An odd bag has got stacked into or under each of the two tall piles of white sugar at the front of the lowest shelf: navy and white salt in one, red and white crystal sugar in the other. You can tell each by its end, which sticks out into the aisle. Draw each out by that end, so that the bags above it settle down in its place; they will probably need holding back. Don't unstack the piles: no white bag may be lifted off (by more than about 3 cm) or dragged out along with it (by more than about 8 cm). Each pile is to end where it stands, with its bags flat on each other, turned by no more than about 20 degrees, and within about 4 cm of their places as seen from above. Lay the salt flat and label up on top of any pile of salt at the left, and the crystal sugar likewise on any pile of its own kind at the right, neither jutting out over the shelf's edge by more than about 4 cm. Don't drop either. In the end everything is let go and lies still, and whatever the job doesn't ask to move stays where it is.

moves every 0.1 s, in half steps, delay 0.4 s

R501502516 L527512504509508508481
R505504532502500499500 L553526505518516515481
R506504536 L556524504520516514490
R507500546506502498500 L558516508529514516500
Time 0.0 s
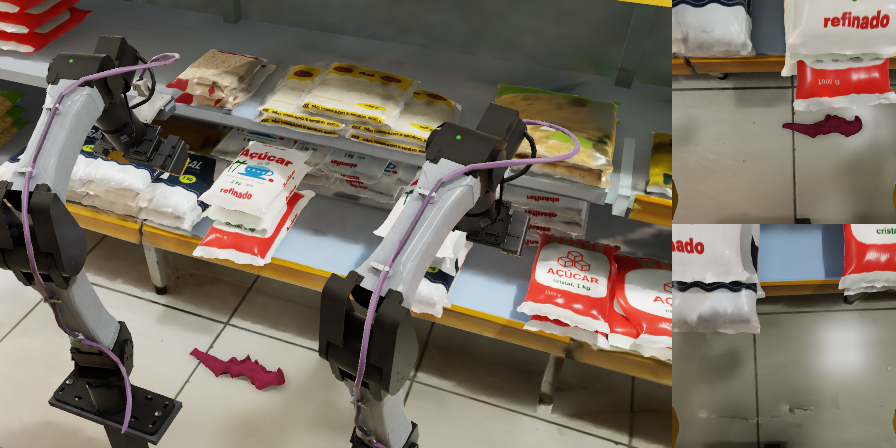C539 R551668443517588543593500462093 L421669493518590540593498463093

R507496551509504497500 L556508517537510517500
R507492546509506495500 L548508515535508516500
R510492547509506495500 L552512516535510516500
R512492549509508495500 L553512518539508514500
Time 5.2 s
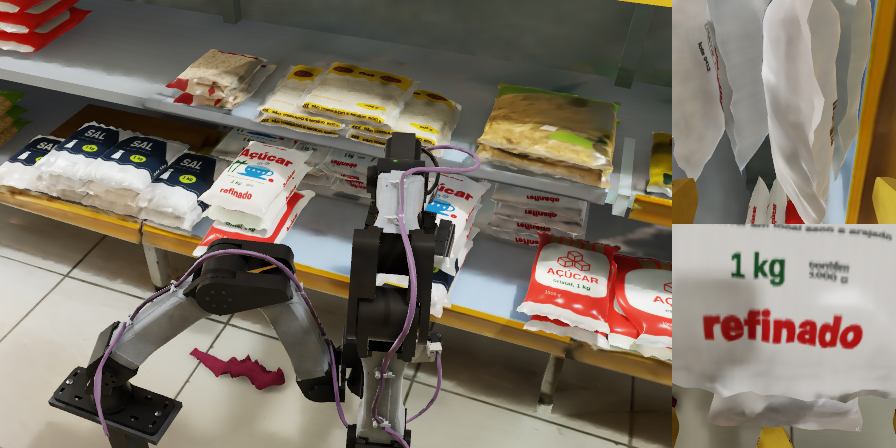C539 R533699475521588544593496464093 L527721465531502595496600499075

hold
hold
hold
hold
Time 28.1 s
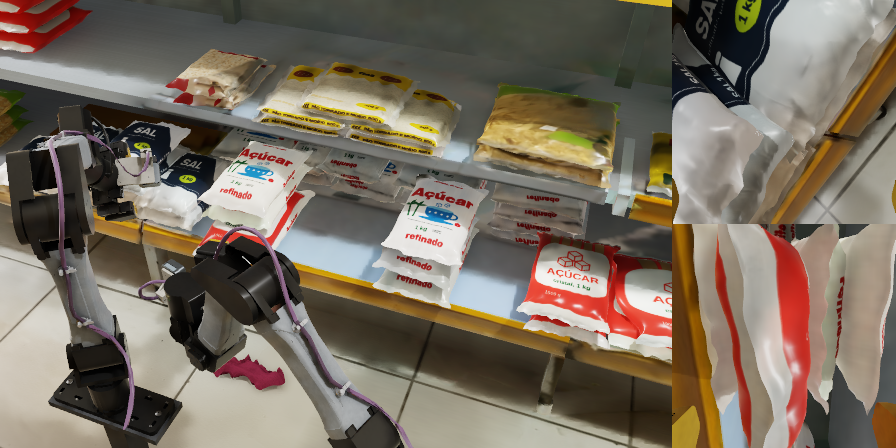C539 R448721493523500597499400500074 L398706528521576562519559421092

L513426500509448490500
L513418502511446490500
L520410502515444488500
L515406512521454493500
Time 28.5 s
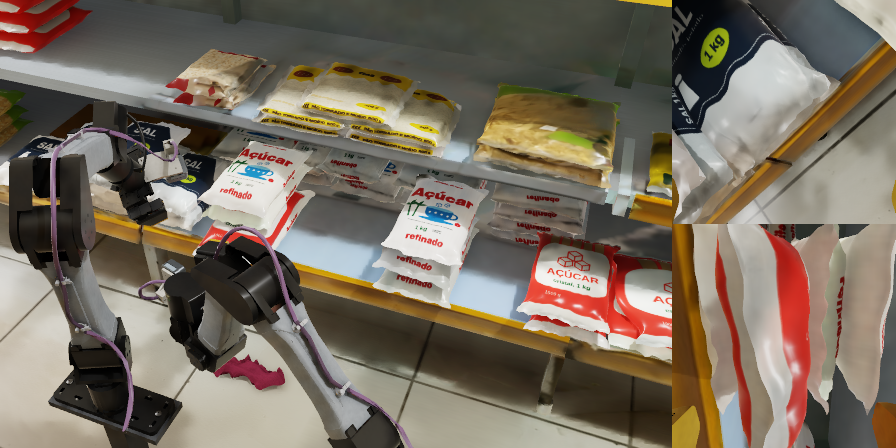C539 R448721493523500597499400500074 L412705520519583553541542419092

L524398509522454490500
L525394506521448487500
L513394514526454491500
L529396509525454487500
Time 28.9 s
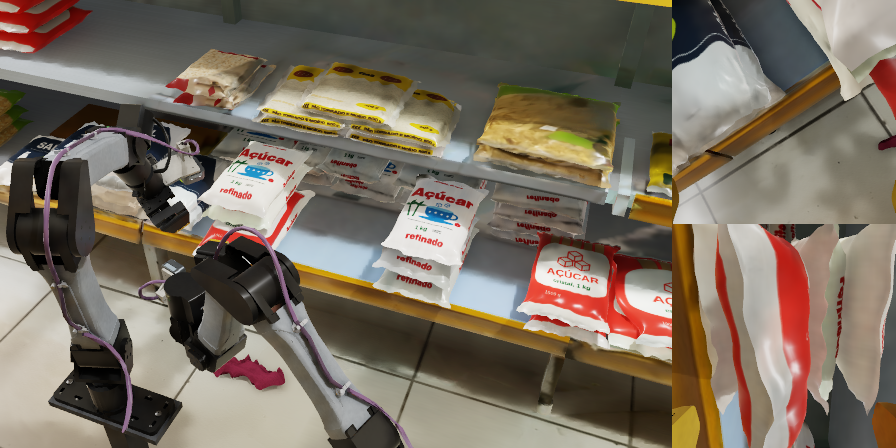C539 R448721493523500597499400500074 L420707514517588544558527423092

L534400505522448484500
L524404515526454489500
L534412520525454487500
L532420527526452485500
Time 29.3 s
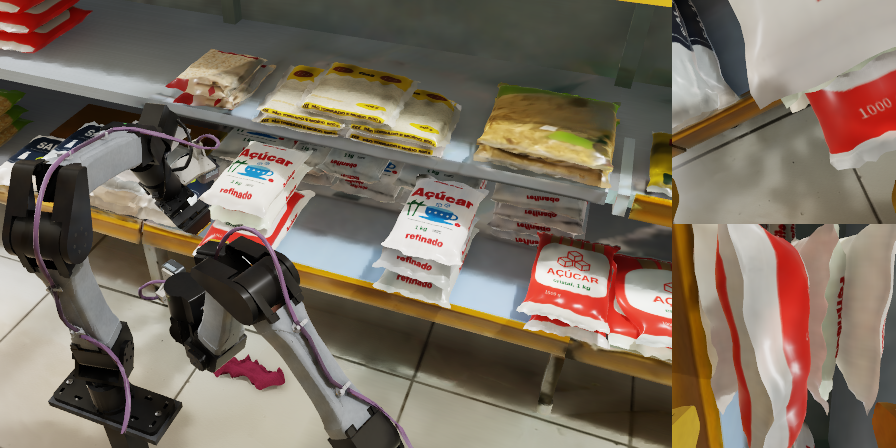C539 R448721493523500597499400500074 L428706508517591539570517431092

L534420531526454485500
L536426538527458486500
L527430548530462488500
L523438554528466490500
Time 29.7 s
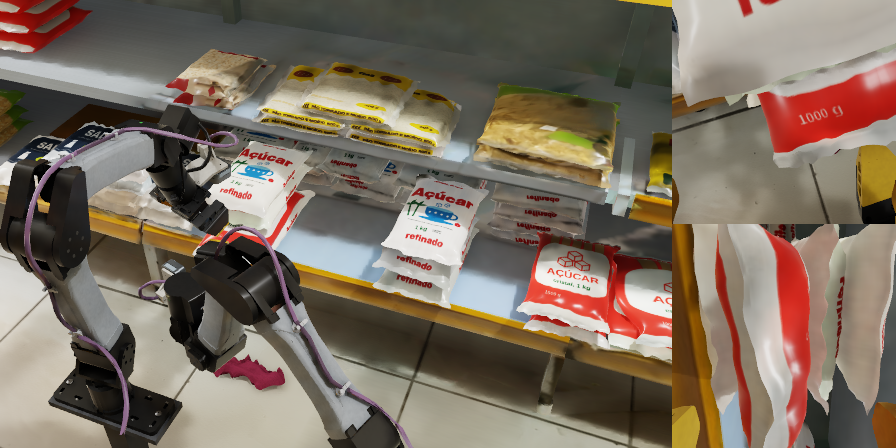C539 R448721493523500597499400500074 L436705502516593534580508441092

L519440555529470492500
L515438556532472493500
L516432558534476495500
L516430560536478494500
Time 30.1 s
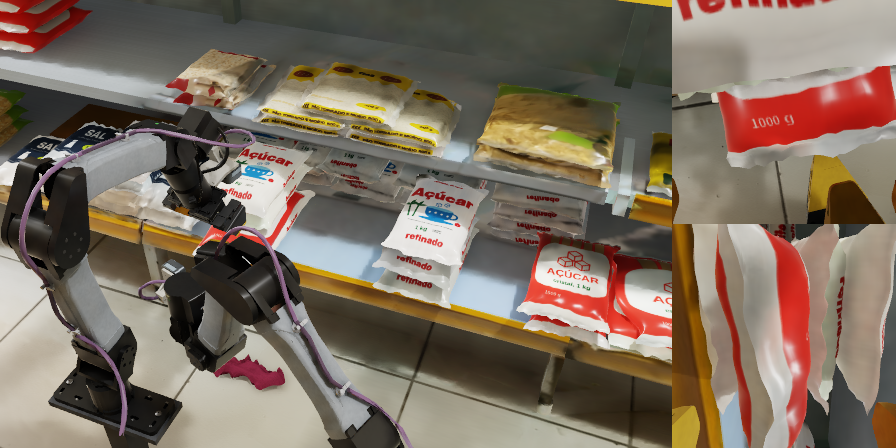C539 R448721493523500597499400500074 L443705499517593532588501452092

L517432562536480494500
L517432562536480494500
L513430563536482494500
L510426566539484495500
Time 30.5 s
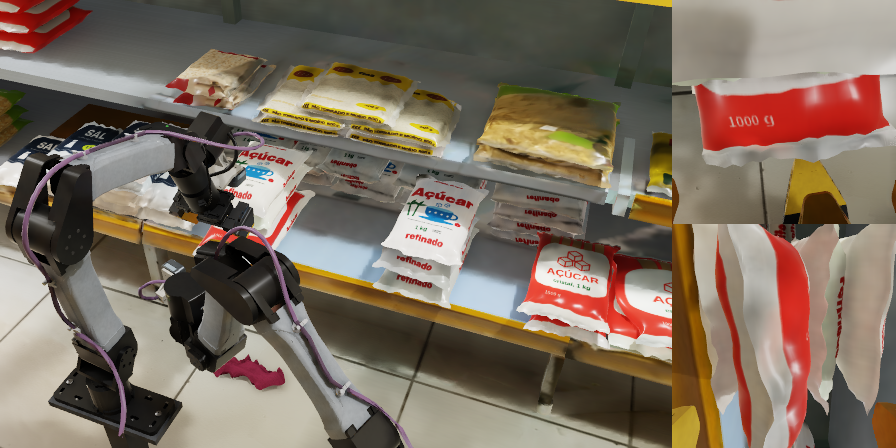C539 R448721493523500597499400500074 L445708498516594530591498458092

L506424568539486495500
L506424568541488496500
L506424566541488496500
L504424566539488497500
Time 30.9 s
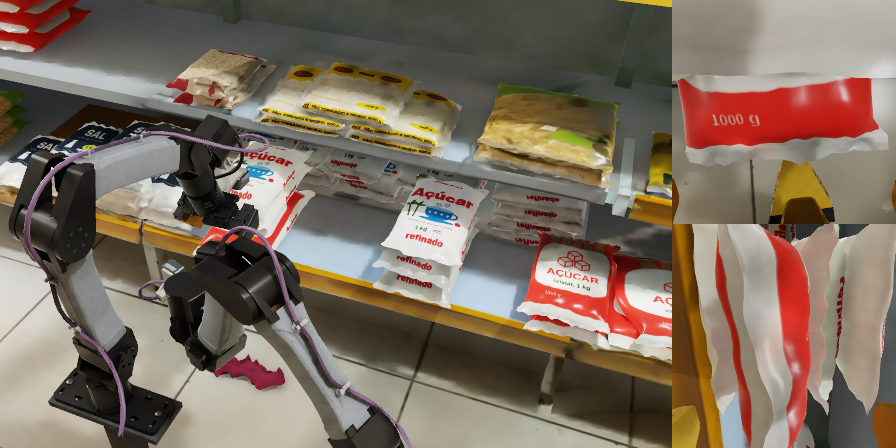C539 R448721493523500597499400500074 L447709497516595528592496462092

L504430562537490496500
L502444550531492498500
L498464530521494499500
L495476516515496499500
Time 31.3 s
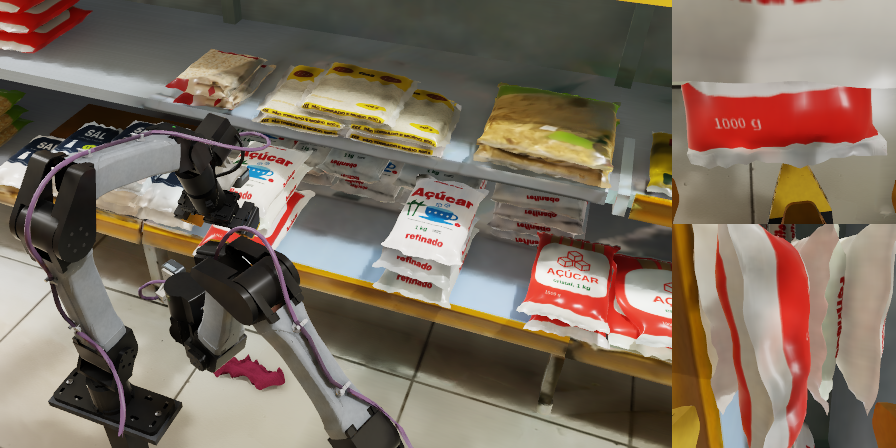C539 R448721493523500597499400500074 L447707498516594531593497464092

L497482510510498499500
L499486504506500498500
L500496500
hold
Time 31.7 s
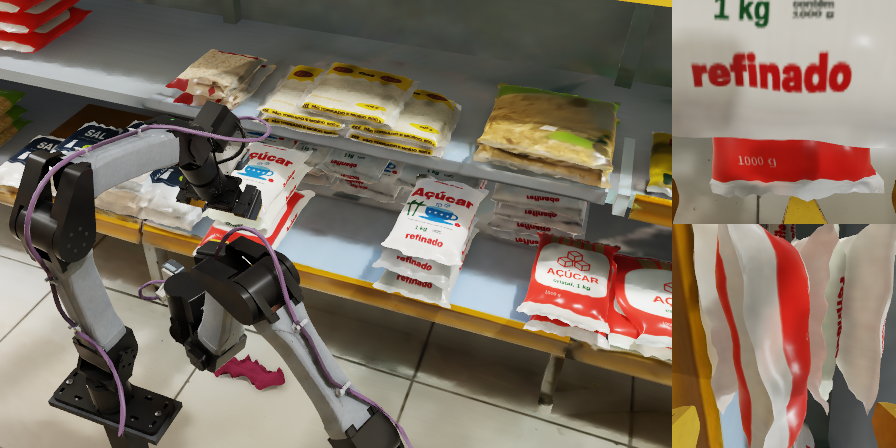C539 R448721493523500597499400500074 L448702505515590542594500467092

hold
R504506518 L504524505
R510514535 L506546511
R511514549 L508566516
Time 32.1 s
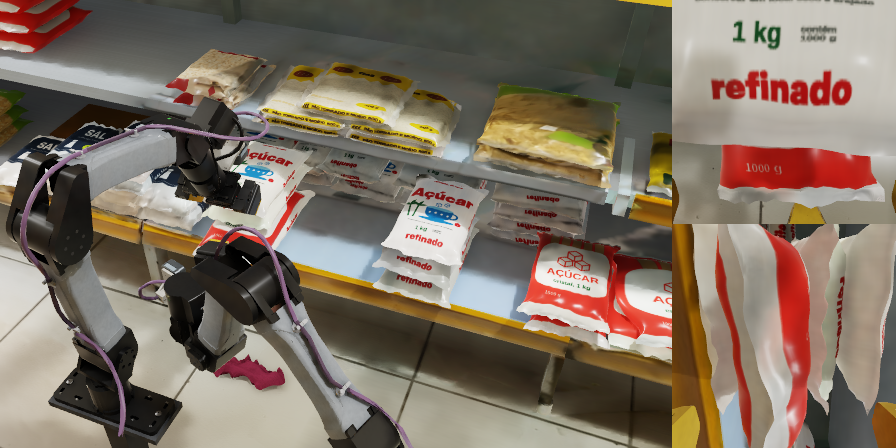C539 R448721493523500597499400500074 L448699506515588546595501467092

R511504564 L505588515494500502500
R509494564 L503588514491500505500
R504492560 L504580511491502505500
R500496549 L503568509492502503500
R498502543497494497500 L503566509494502502500
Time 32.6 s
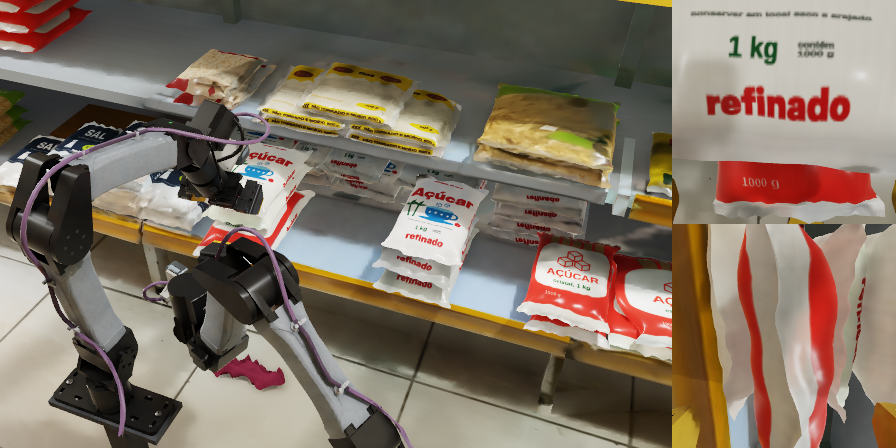C539 R449724496524501597498400501074 L449701508516586548595500467092

R496502531497494497460 L502564506492502503500
R494502521497496499460 L502556506492502503500
R493500515499496498460 L501542502492502503500
R494498513499498498465 L500536500494502502500
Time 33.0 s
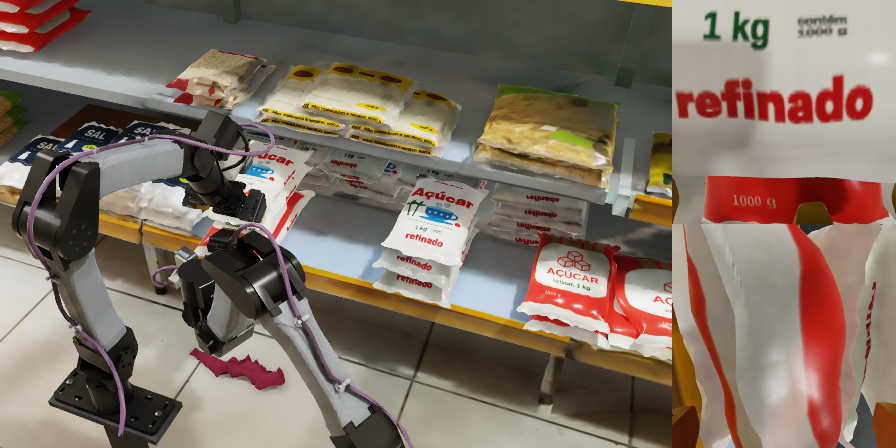C539 R452723504524499597500400499074 L450707509516586548595500467092

R494498513499498498468 L500536500494502502500
R494498513499498498468 L500536500494502502500
R494500513499498498468 L500532500494502502500
R495500510 L499522498
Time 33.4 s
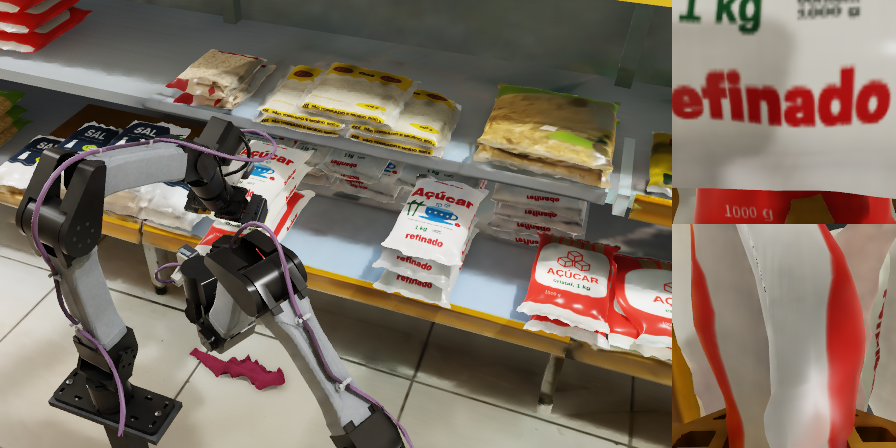C539 R452724506523500597500400500033 L450710509516587547595501467092

R495500510 L497514499
R489486499503496501490 L497512499
R484472491506496506490 L498508501
R481458481510496511490 L499502504500500500500
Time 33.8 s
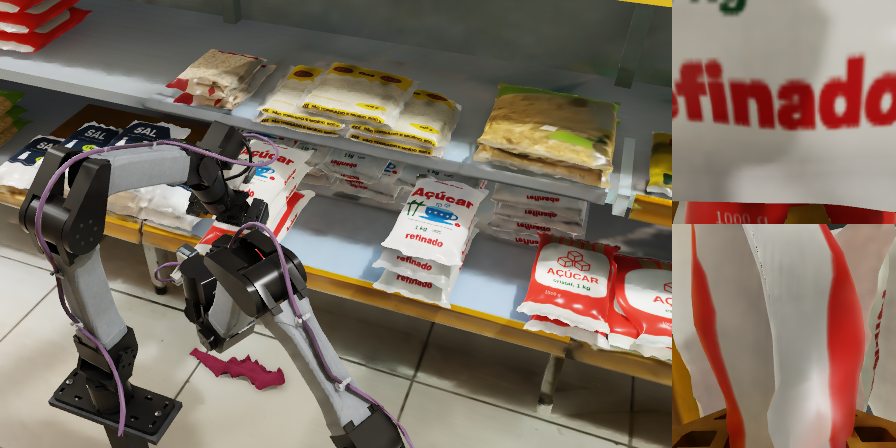C539 R452724506524500597500400500032 L450713510516587546594501467092

R476446474516496516490 L501496510504498499500
R476434468519498519490 L502492512
R473422458521498524490 L505488515506498498500
R467412448524498528490 L505486515507498496500
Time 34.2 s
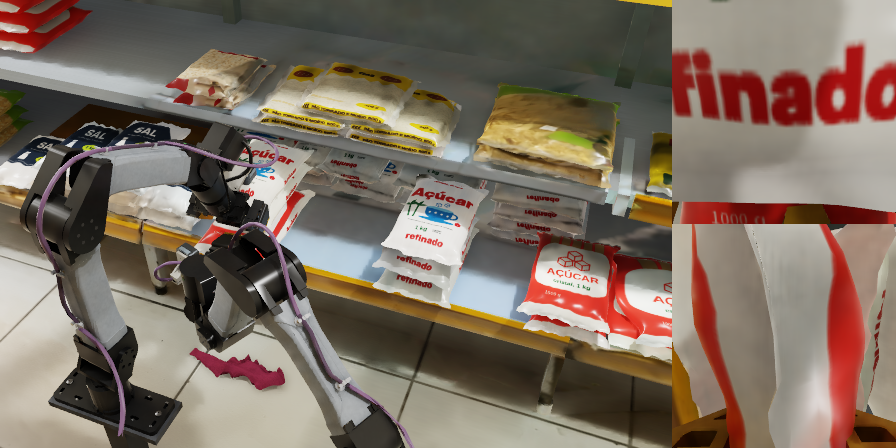C539 R452724506524500597500400500032 L450713510516587546594501466092

R462404437526498531490 L506482517507498496500
R457402424526498531490 L506480517507498496500
R451398411524498534490 L506476517507498496500
R447400400522498535490 L505476515508498497500
R450400409524498532490 L503474516508498497500
R451402405521498531490 L501474516506498498500
R452402398521498531490 L501474515506498498500
R456402407521498531490 L501474515506496498500
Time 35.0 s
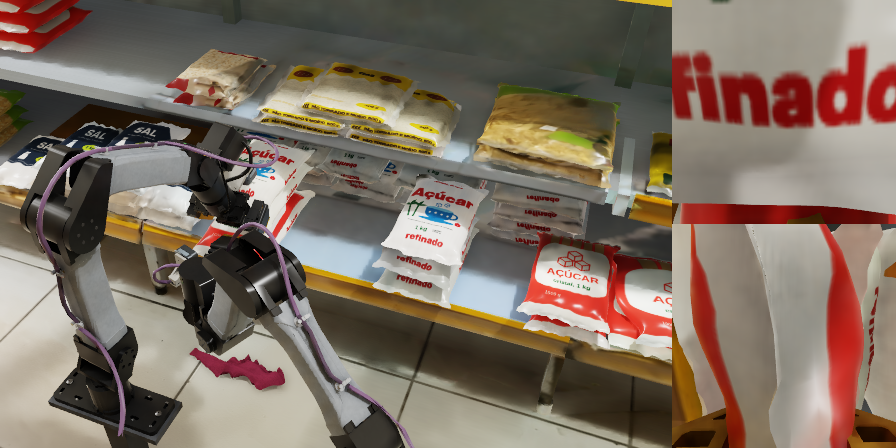C539 R451723504524500597501400500033 L450713510516588545594500466092

R457404405519496531490 L498472513506496500500
R461404404519494531490 L497474510504496501500
R464406396517492532490 L496474506
R470406388517488532490 L494474502503496501500
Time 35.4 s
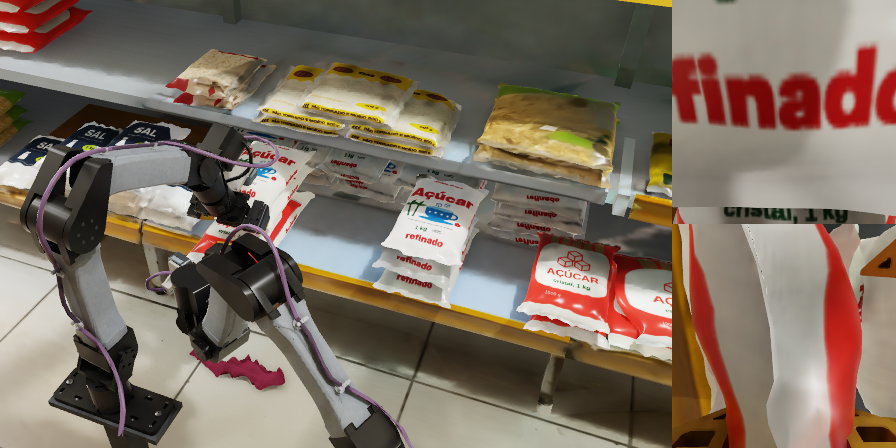C539 R449723498523501597501400501033 L451714509517588545594500465092

R476404388517486532490 L494474500
R486404386517482532490 L492476496
R493402386516478535490 L492476494503496501500
R503400387517474537490 L492476496
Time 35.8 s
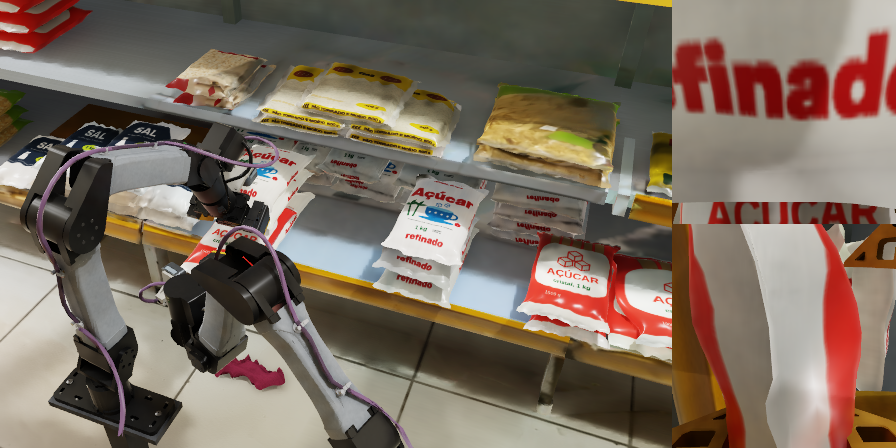C539 R448723490521503598502400502033 L451714509517588544594500465092

R516394399517470538490 L492476496
R529390412520468540490 L492476496
R535384418521466543490 L493474498
R539378428524464545490 L493474498
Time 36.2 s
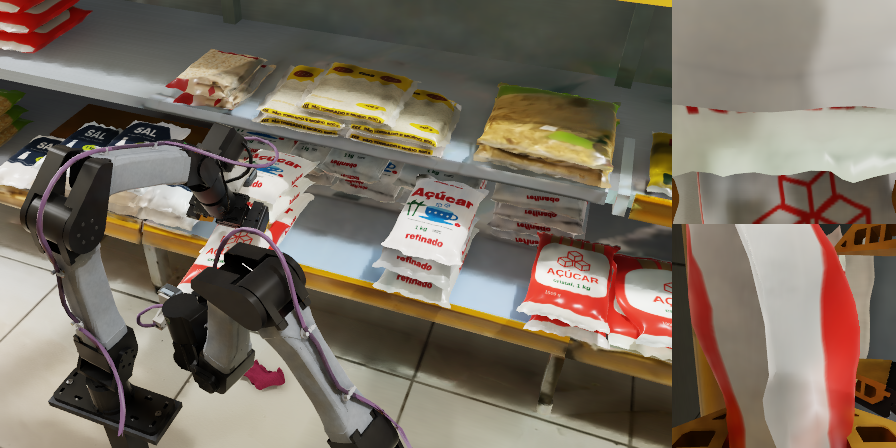C539 R448722477512507599500400507033 L450714509516588544594500465092

R541372433526464544490 L493474498
R539370442528470537490 L494474500
R538368449531476528490 L496476499
R538364455530492519490 L497482499
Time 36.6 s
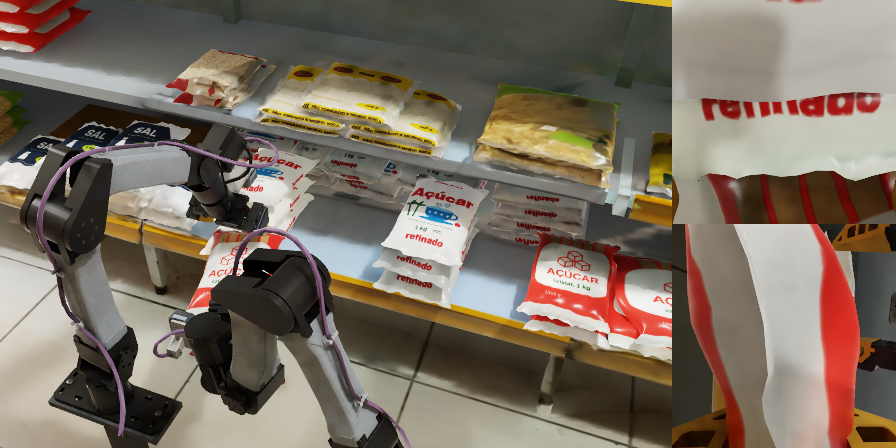C539 R455721464495513599496401513033 L450714508516589543594500465092

R545360464530508515490 L497494497
R535344484538518531490 L499502496
R522338501543522546490 L499504498
R516350509543522553490
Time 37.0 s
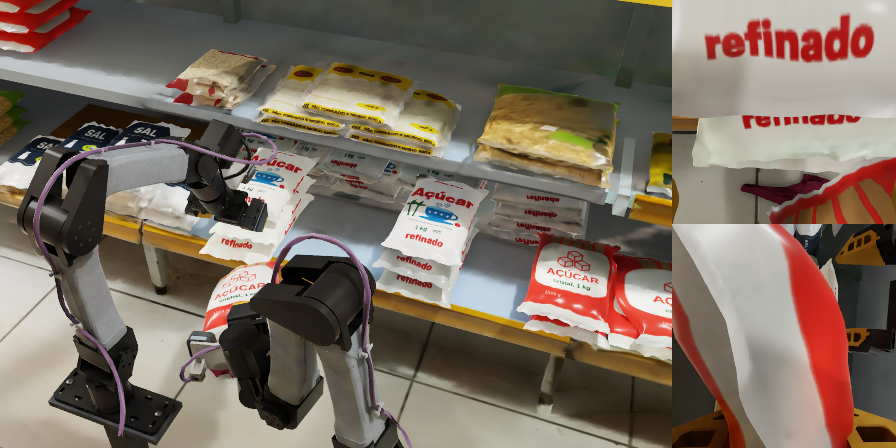C539 R460719454478517596492402515033 L450712508516588545594500466092

R534342501538530550490 L476486491
R535342503539530552490 L477486493
R532338506542530555490 L480488492
R525348512544530559490 L497500492
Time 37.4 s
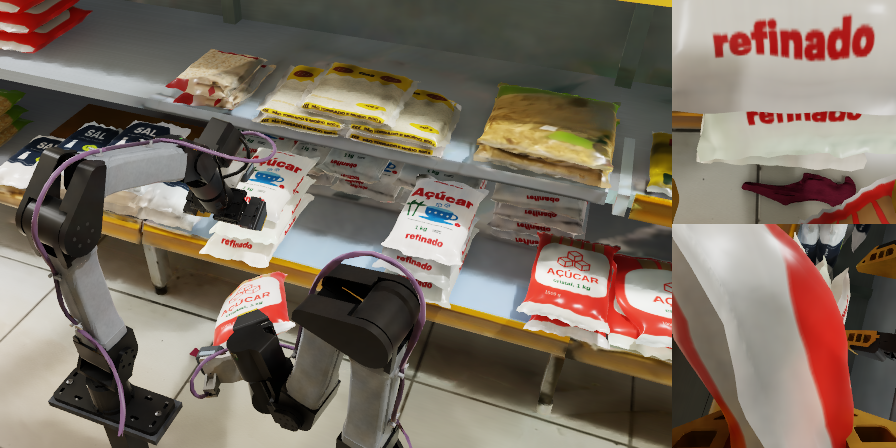C539 R464719448475525593476405519032 L449711508515588545594501467092

R539344503540536556490 L480494484496506501500
R537344504540534556490 L480494486496506501500
R534344507541532558490 L485494486498506501500
R530350513542532562490 L499502490496508499500
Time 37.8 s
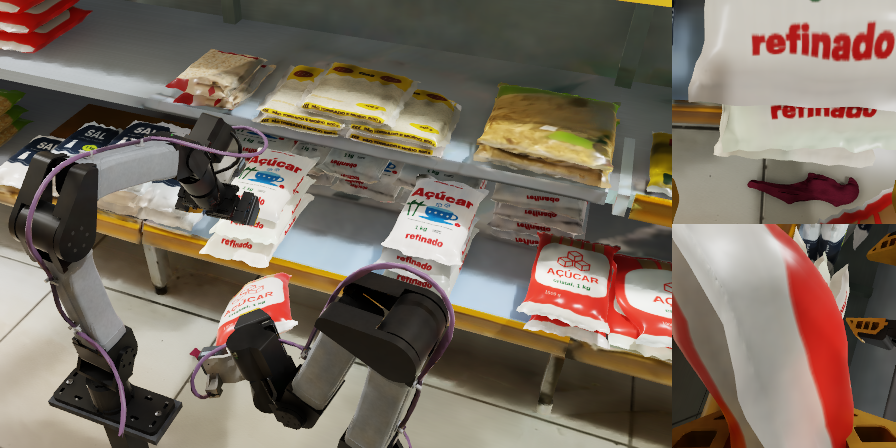C539 R466717447476526594473406520032 L446708508515587547595500469092

R525358512540530560490 L506510492496510499500
R534350507539534558490 L489500487496508499500
R534348507540532560490 L490500489496508499500
R531350510540532560490 L492500490497506499500
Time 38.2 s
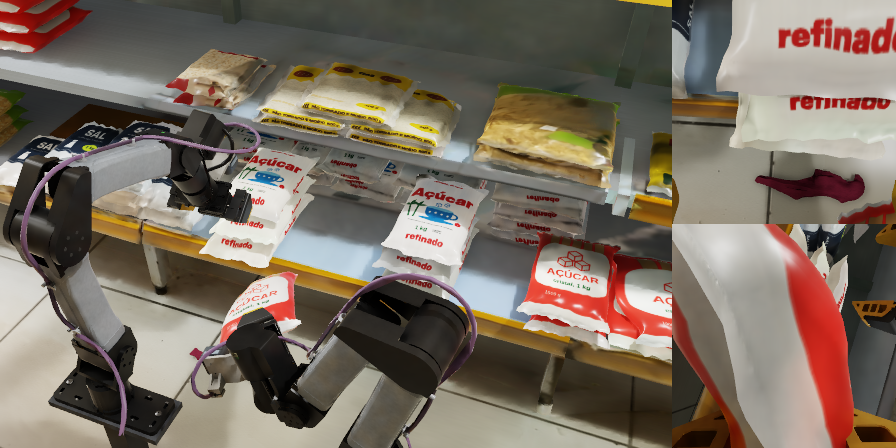C539 R468715446479526594471406520032 L443706507513587547595501470092

R545346502537536557490 L476492487497508499500
R540360501535534553490 L479494488497506499500
R554346492535538552490 L457486485497506499500
R547358501533536552490 L473494484496508499500
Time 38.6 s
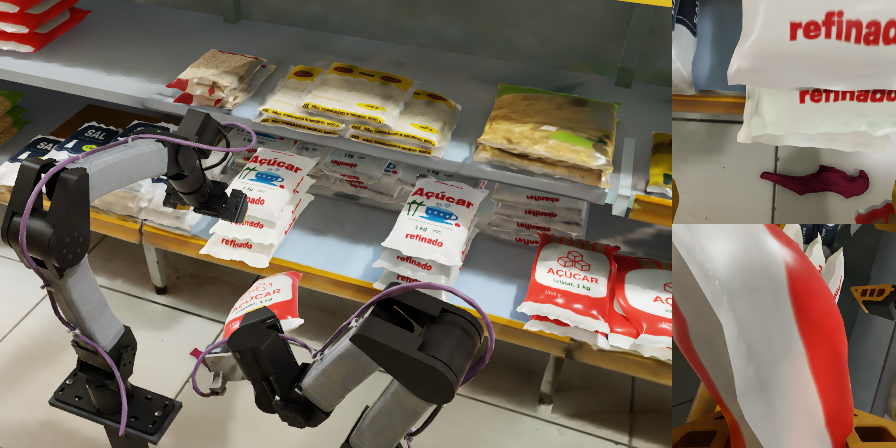C539 R469712445480525595473406519032 L441705507513588547595502470092

R552352497533538552490 L469494483495508498500
R543364502532536550490 L456490483495510498500
R534374505531532548490 L442486486495508498500
R526380508530530551490 L439482487497508497500
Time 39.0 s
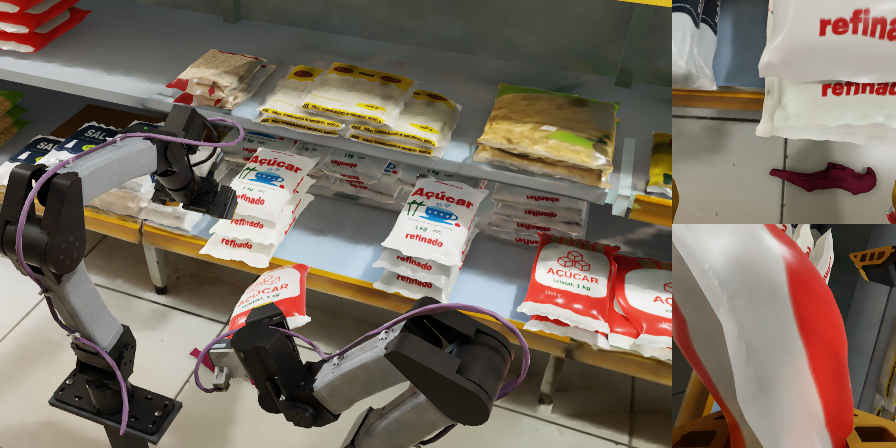C539 R473708443484523596475405518032 L435702506512587548595503470092

R522382509530528551490 L466488488497512497500
R520380510533526552490 L480486490499514496500
R520376510533526554490 L485486493499514496500
R520382510533526552490 L482484496501512496500
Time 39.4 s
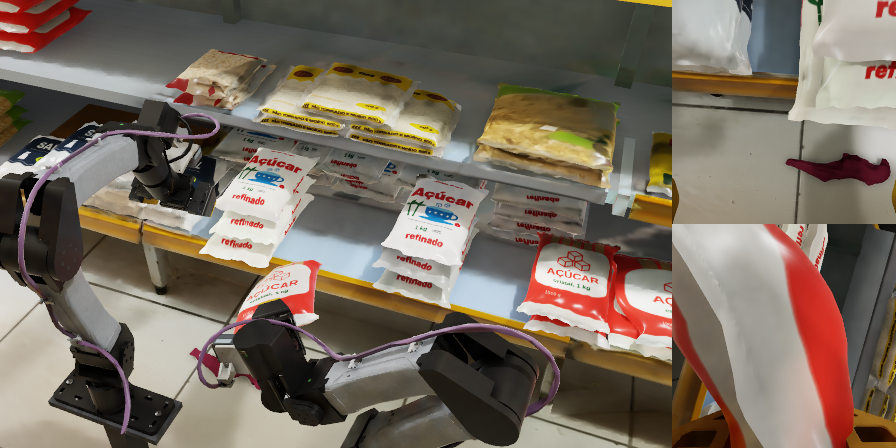C539 R476705442488522597475405518032 L425700505511588547596502472092

R522396509530526549490 L484484497501510496500
R522424509524522540490 L490488497501510496500
R519450506517518530490 L495490498501510496500
R512466504512512523490 L495490498501510496500
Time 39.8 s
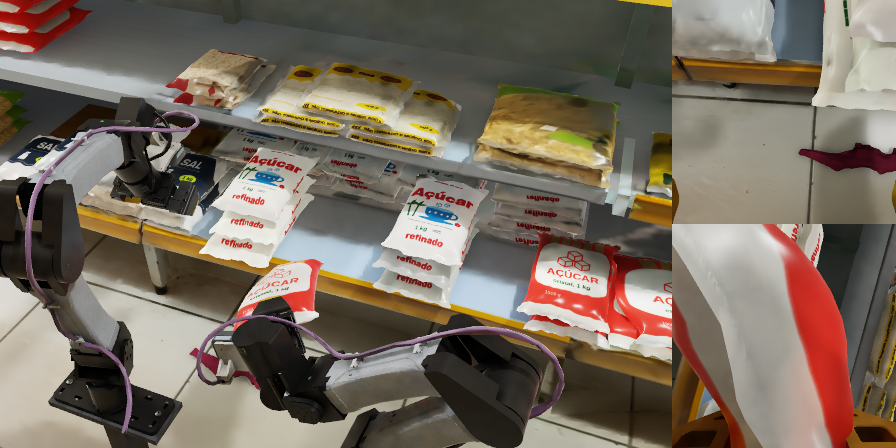C539 R476702442489520597479404517032 L418699504512588545596502471092

R503474503511504520490 L495488498501508496500
R496478501508500518490 L496488499501508496500
R492484501507496514490 L499490498501508496500
R492492501503496509490 L504494499501508496500
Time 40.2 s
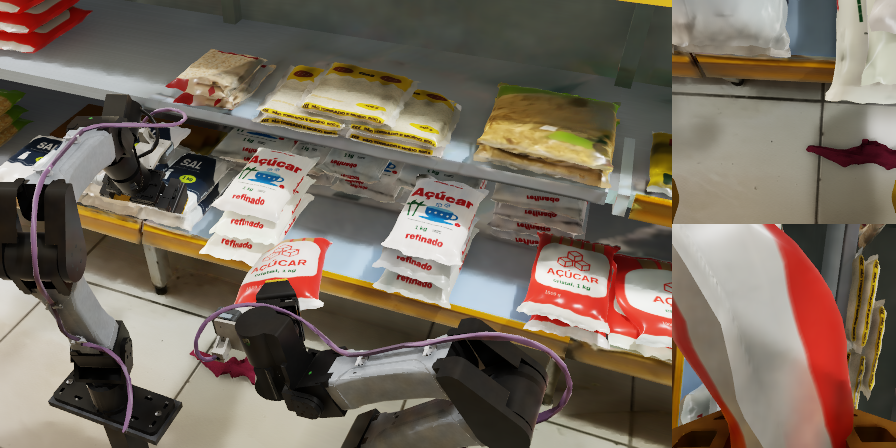C539 R478693443496511599490401510032 L414697504512589545595502470092

R492500501501494504490 L508496499501508496500
R494506500 L511496501502508495500
R494508500 L511496501502506495500
R494508500 L511494501502506495500
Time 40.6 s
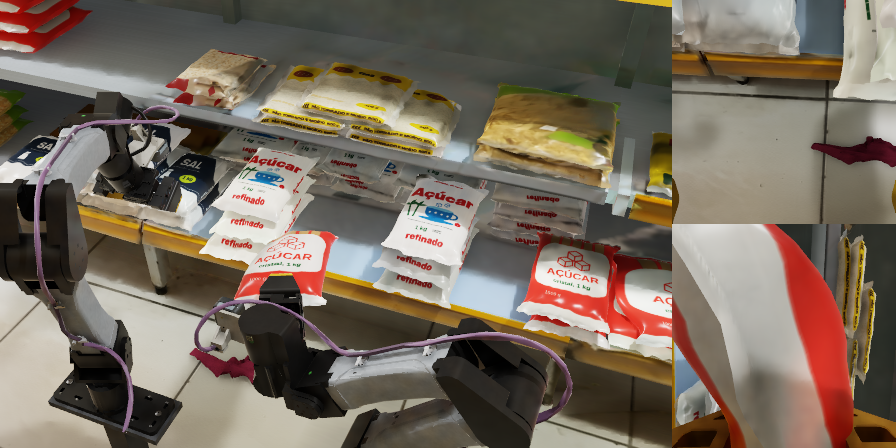C539 R479690443499507600497400507032 L412696504512589545595502470092

R493508498 L509496501502506495500
R493508498 L509496501501504496500
R496508499 L505498502
R498508501 L504498501
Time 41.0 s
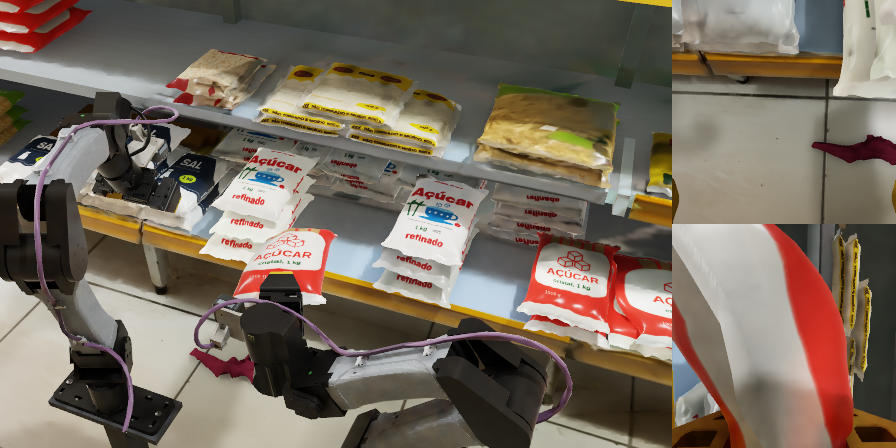C539 R479689443499505600500400505032 L412696503512589544595503469092

R498504501
hold
hold
hold
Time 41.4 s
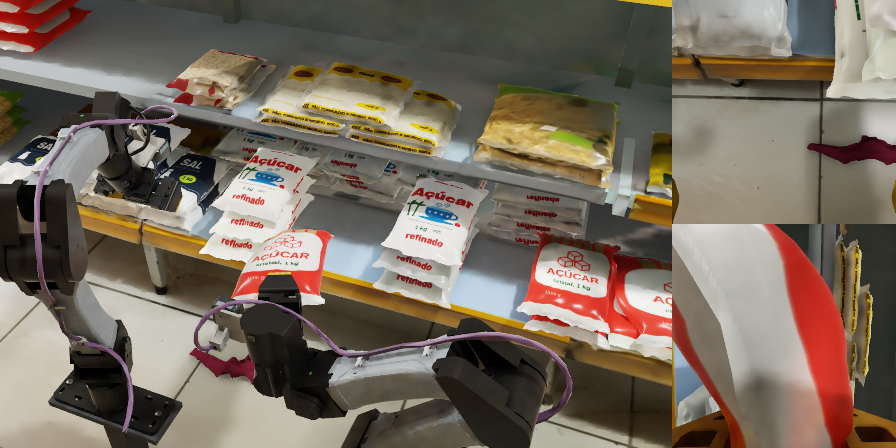C539 R478690443497506600499400506032 L413696503515588545595501467092

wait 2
R529462516506504504490
R553424531511506509490
R579394539518506511490
R590374539520508510490
R584366530523502507490
